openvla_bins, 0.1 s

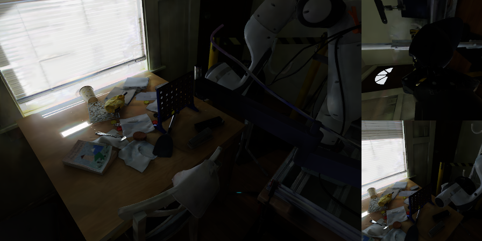R 305 -225 1194, 64 -31 70, -14 85 51, 13. Camera 784, 1 -77 -63

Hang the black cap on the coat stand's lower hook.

128 128 128 128 128 128 0
